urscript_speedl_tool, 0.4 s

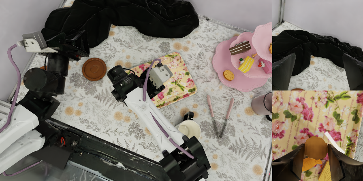R 67 692 168, 64 65 42, 55 -1 -83, 42. L -205 507 293, 11 -10 99, 91 -39 -14, 86. Camera 765, 0 98 21, 100 0 0

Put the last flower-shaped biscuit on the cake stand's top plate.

speedl(in_tool([0.118, 0.041, 0.024, 0.00, 0.04, -0.02]), a=5) # right
rq_move(150) # right
speedl(in_tool([0.000, 0.000, 0.000, 0.00, 0.00, 0.00]), a=5) # left
rq_move(0) # left
